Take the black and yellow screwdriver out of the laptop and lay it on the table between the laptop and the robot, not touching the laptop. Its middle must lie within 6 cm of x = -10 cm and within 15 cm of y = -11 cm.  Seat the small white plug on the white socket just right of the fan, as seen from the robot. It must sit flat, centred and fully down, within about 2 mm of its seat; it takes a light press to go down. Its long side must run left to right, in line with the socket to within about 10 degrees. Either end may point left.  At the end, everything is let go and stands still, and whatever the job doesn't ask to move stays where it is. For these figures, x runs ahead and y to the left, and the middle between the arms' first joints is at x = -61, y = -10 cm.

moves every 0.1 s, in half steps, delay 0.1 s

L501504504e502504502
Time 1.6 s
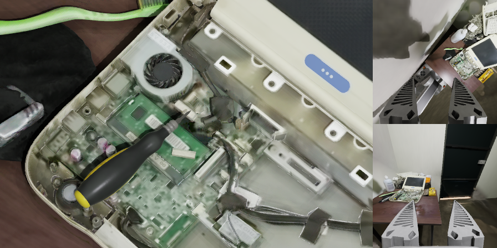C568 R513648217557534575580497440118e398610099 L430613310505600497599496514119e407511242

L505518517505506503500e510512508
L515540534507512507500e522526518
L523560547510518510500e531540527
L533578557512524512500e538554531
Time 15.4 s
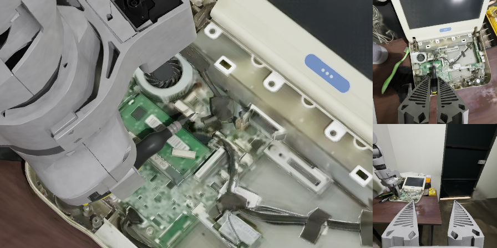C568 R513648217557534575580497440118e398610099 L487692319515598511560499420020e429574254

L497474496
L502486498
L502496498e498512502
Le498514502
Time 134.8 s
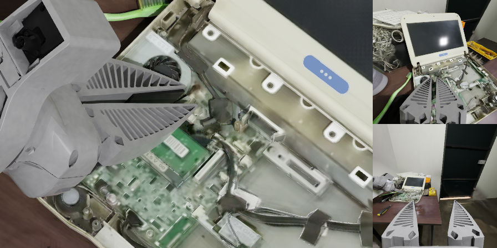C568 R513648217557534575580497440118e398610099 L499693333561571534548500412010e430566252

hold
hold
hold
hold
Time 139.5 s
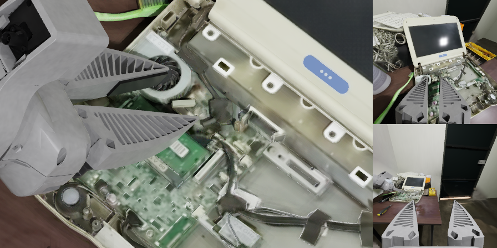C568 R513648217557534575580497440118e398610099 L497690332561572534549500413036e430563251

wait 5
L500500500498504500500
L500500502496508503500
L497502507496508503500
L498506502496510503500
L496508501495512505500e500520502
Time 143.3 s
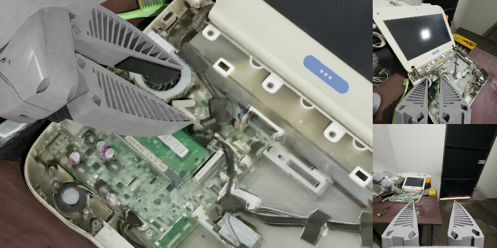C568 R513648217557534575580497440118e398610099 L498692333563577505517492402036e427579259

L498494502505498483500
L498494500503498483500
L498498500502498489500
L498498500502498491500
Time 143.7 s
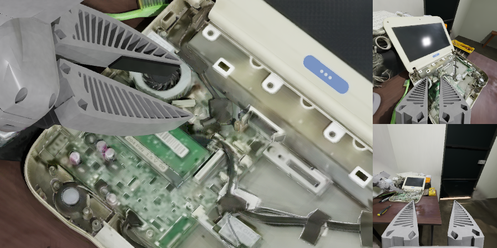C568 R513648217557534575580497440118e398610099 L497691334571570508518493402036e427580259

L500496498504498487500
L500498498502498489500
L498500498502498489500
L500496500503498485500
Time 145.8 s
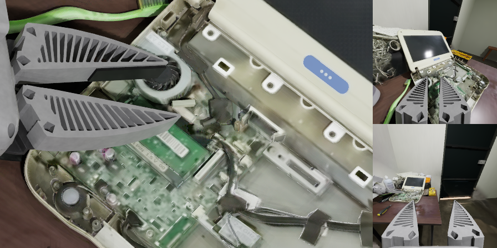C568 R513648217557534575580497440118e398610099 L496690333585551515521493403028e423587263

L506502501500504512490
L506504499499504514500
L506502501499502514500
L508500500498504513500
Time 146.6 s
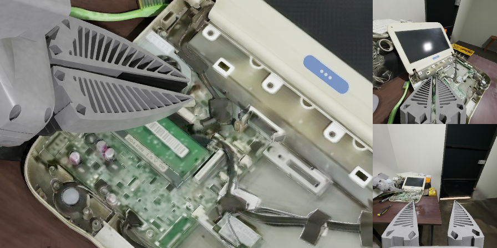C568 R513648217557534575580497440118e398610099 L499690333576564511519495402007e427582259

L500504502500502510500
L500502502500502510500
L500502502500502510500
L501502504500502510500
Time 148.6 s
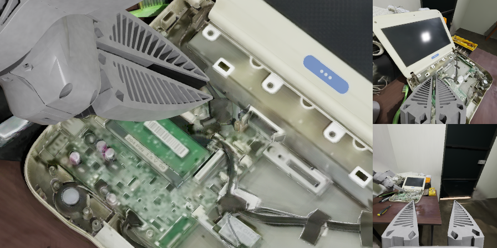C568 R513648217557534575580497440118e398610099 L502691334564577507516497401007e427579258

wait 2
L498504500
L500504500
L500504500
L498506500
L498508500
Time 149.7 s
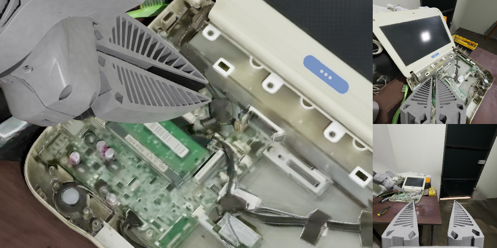C568 R513648217557534575580497440118e398610099 L502692334563577507515497401007e427580258

L500506502
L500506502
L498506502
L498504502
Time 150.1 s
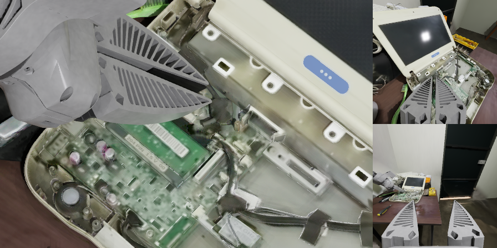C568 R513648217557534575580497440118e398610099 L502693334563577507515497401007e427581258

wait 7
L500502500
hold
L500504498
hold
L500504500
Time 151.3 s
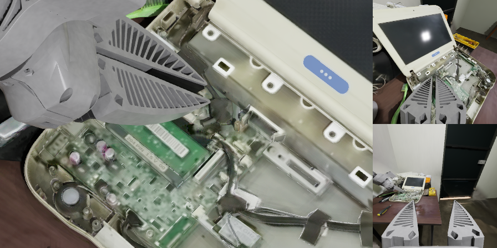C568 R513648217557534575580497440118e398610099 L502694334563577507516497401007e427581259

hold
L502504500
Le503510493
L500504500
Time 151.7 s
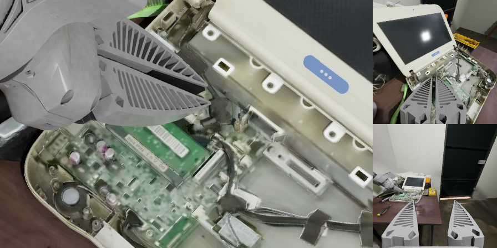C568 R513648217557534575580497440118e398610099 L502695334563577507515497401007e427582259

L501504496
L499504496
hold
hold
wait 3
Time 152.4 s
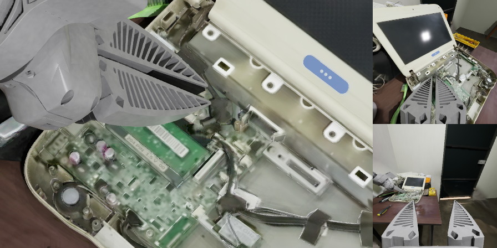C568 R513648217557534575580497440118e398610099 L502695334563577507515497401007e427583258

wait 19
L500502498
L499502496
L499500496
L500502498
hold
hold
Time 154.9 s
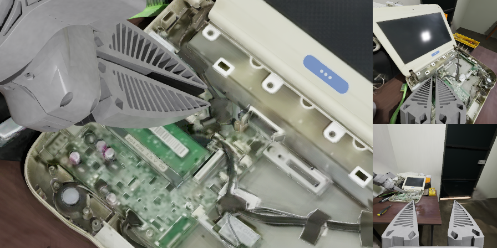C568 R513648217557534575580497440118e398610099 L502695334563577508515497401007e427583258

L500504498
hold
hold
hold
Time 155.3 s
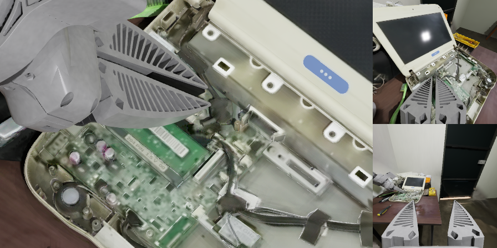C568 R513648217557534575580497440118e398610099 L502695334564577508515497401007e427583258

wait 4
L500500498
hold
L500498498
L500496498
L500496498
L500494500
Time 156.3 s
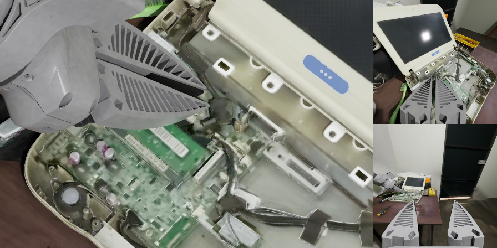C568 R513648217557534575580497440118e398610099 L501695334563577508516497401007e427582258

L502492500
L502490500
L500486500
L500482500
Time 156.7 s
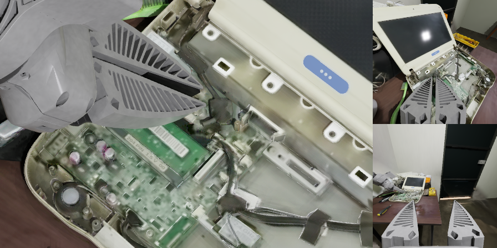C568 R513648217557534575580497440118e398610099 L501694334563577508516496401007e427581258

L502480500
L504480497
L506484497
L506488501
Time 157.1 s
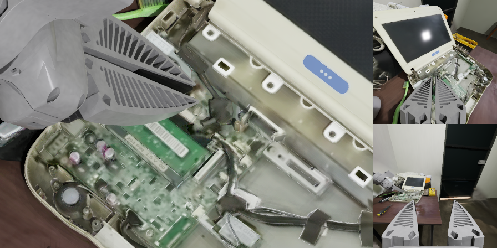C568 R513648217557534575580497440118e398610099 L499692334563578508516496401007e428579258

L506492499
L508494499
L508494499
L508494499
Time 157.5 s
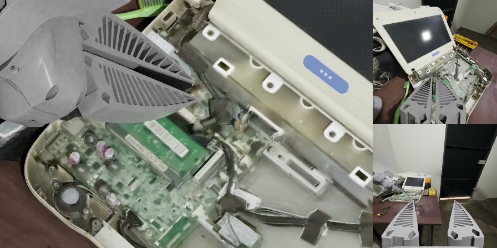C568 R513648217557534575580497440118e398610099 L499692334563577508516497401007e428578258

L506494499
L504496499
hold
hold
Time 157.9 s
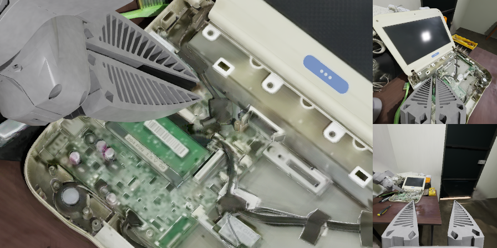C568 R513648217557534575580497440118e398610099 L500691334563577508516497401007e428578258

hold
L500500500500500500529
L500500500500500500529
L500500500500500500515
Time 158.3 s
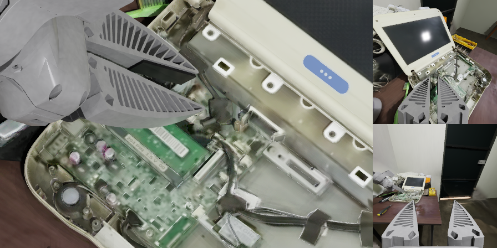C568 R513648217557534575580497440118e398610099 L500691334563577508516497401028e428578258

hold
hold
hold
hold
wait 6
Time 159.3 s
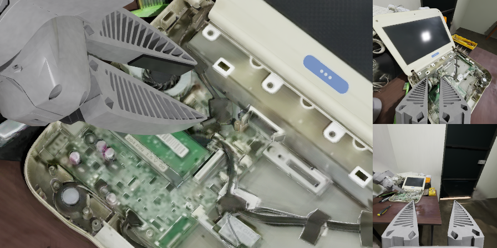C568 R513648217557534575580497440118e398610099 L500691334563577508516497401036e428578258

hold
hold
hold
hold
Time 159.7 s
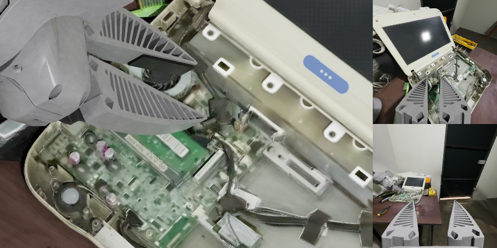C568 R513648217557534575580497440118e398610099 L500691334563577508516497401036e428578258

hold
hold
hold
hold
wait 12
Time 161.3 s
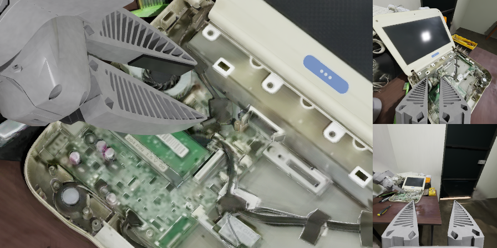C568 R513648217557534575580497440118e398610099 L500691334563577508516497401036e428578257

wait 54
L500500498502496500500
L498500498502490498500
L496496503502488498500
L498496500502488498500
L498496500504488497500
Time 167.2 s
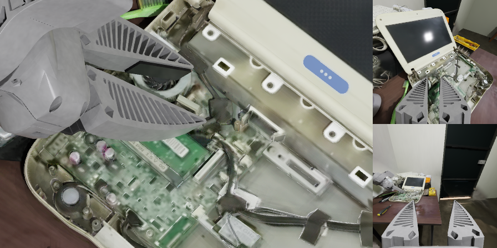C568 R513648217557534575580497440118e398610099 L500692333563576512521497402036e428574256

L498498500504488497500
L498498498502488498500
L498498498502488498500
L498496500503486495500
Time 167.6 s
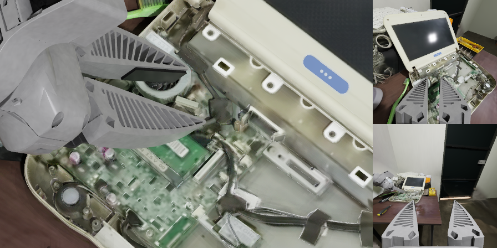C568 R513648217557534575580497440118e398610099 L499692333563575518529498404036e429570255

L498496500503486495500
L498498500502486498500
L498498500502486498500
L498498498504488497500
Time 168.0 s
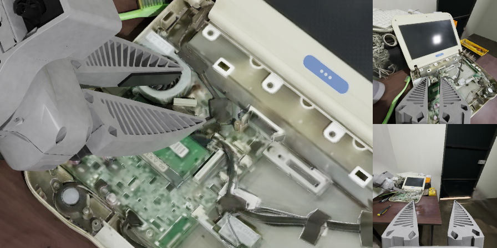C568 R513648217557534575580497440118e398610099 L499691333563574525538499407036e430567253

L498498498504488497500
L498498498502486498500
L498498498502486498500
L498498500502492498500
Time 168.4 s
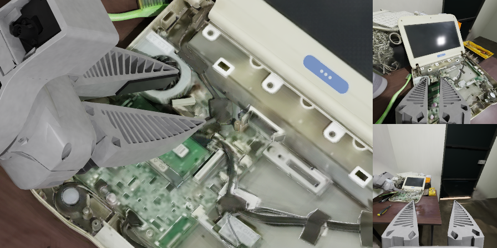C568 R513648217557534575580497440118e398610099 L499691332562572531545499411036e430565252

hold
hold
hold
hold
hold
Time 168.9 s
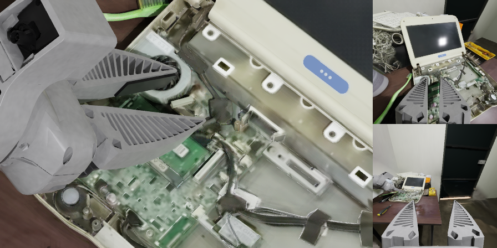C568 R513648217557534575580497440118e398610099 L498691332562572533547500412036e430564252

hold
hold
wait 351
L498502500500500500473
L498504500500500500473
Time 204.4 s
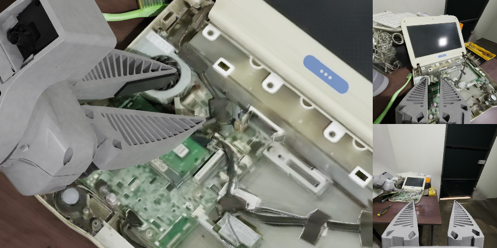C568 R513648217557534575580497440118e398610099 L498691332562571533547500412027e430564252

L498504500500500500491
L498506500500500500505
L498506500
L498506500
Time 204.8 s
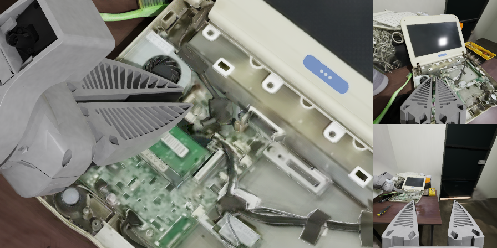C568 R513648217557534575580497440118e398610099 L498692332562572533547499412007e430564252

L496506503
L496506503
hold
L500502502
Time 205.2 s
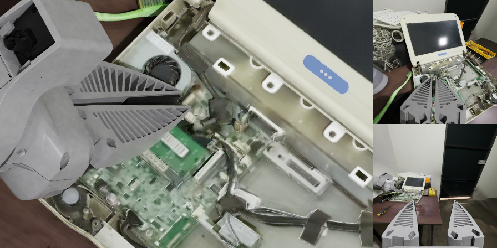C568 R513648217557534575580497440118e398610099 L498693332562572533547499412007e430565252

L503502504
L503504504
L500506502
L498506502
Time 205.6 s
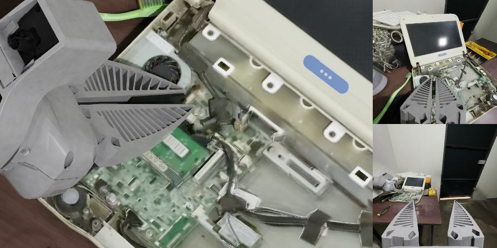C568 R513648217557534575580497440118e398610099 L499693332562571533547499412007e430566252

L498504500
L496504501
L496504501
L496504499
L498504498
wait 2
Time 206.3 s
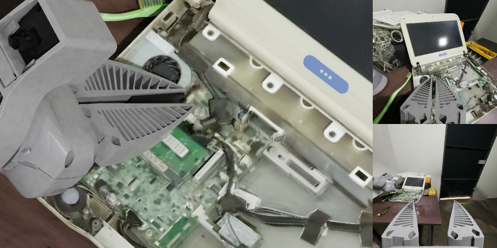C568 R513648217557534575580497440118e398610099 L498693333562571533547500412007e430566252

hold
hold
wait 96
L500492500500500502529
L500486500500498502529
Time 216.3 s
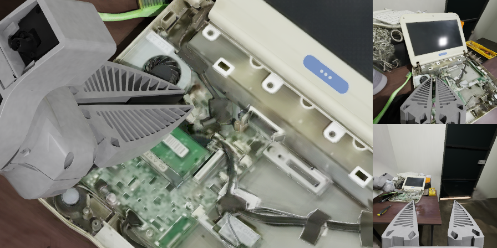C568 R513648217557534575580497440118e398610099 L498694332562572533547500412014e430566252

L500486502498496502515
L502492500497494505500
L504492501497492505500
L506492501497492505500
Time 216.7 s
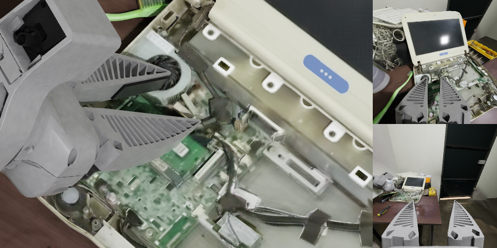C568 R513648217557534575580497440118e398610099 L498693332558574534550500414036e430563251

L504492501497492505500
L504492501497492505500
L504492501495492505500
L506494501495492505500
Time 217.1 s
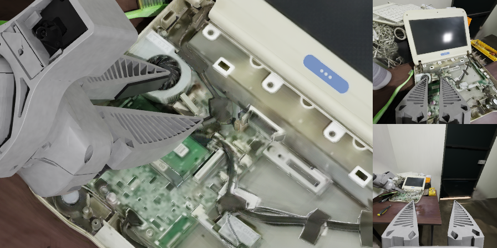C568 R513648217557534575580497440118e398610099 L498692332553577535555500416036e431561250

L506494501495490505500
L504494499495490505500
L504494499495492505500
L506494499495492505500
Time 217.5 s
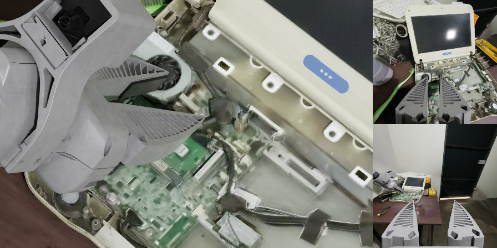C568 R513648217557534575580497440118e398610099 L498692332547581535560500420036e431560250

L506494499495490505500
L506496499495490505500
L506496499495490505500
L504498497495490505500
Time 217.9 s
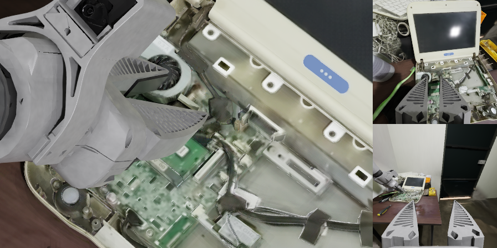C568 R513648217557534575580497440118e398610099 L498691333541584535565500424036e431559249

L501500496493490505500
L501500496493490505500
L504502497494494503500
L503502495
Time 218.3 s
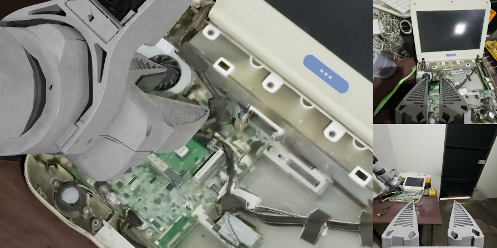C568 R513648217557534575580497440118e398610099 L498691333535587535569501428036e430560250

L501502496
hold
hold
hold
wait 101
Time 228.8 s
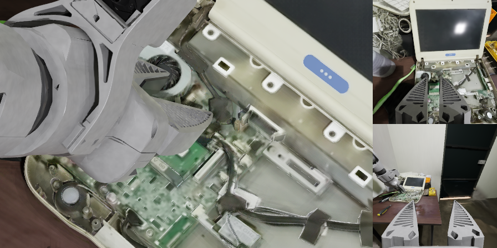C568 R513648217557534575580497440118e398610099 L498691332535587534570500429036e430560250

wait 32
L498502500504502497474
L498502500507504493474
L502498502508506490491
L502498502509506492500
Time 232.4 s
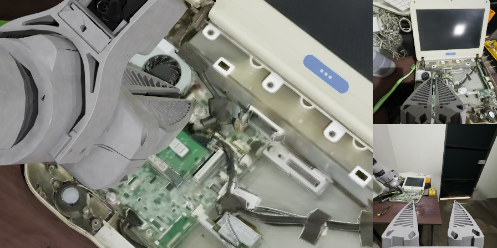C568 R513648217557534575580497440118e398610099 L498692332538585536569500428007e431560250

L502500500509508492500
L502500500509508492500
L502500500507506493500
L502500500506506491500
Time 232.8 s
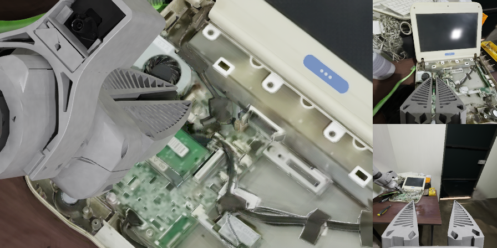C568 R513648217557534575580497440118e398610099 L498692332544581538566500425008e431559249

L502500498508508490500
L498502498509508492500
L497506496507508493500
L499506496507508493500
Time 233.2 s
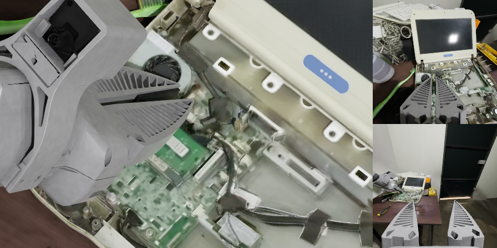C568 R513648217557534575580497440118e398610099 L498692333550576540563499422008e431560249

L496504499507506493500
L496504499507506493500
L498506500505504495500
L498506500
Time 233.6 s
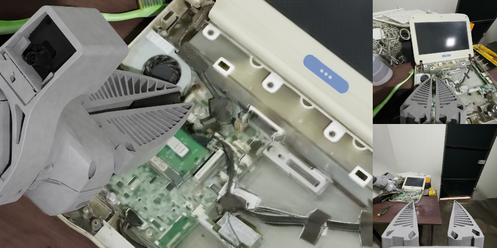C568 R513648217557534575580497440118e398610099 L498693332556572541560499420008e431562250

L500506500
L500504502
L501502504
L503502504
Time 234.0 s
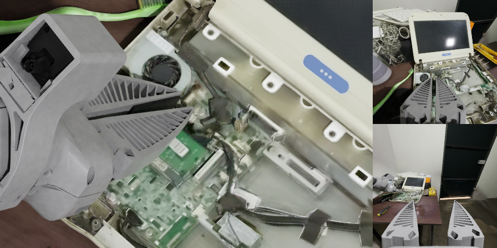C568 R513648217557534575580497440118e398610099 L498694332556572541560499420008e431563250

L503502504
hold
L496502501
L496502499
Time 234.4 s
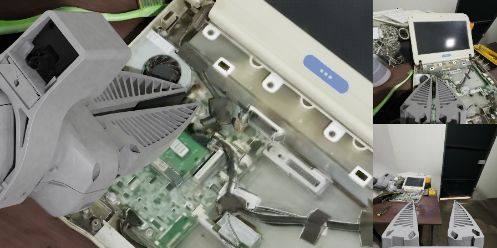C568 R513648217557534575580497440118e398610099 L499694333557571542560499420008e431564250

L496502499
hold
hold
hold
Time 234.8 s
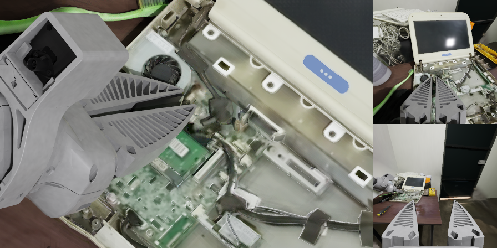C568 R513648217557534575580497440118e398610099 L498694333556572542560499420008e431564250

hold
hold
hold
hold
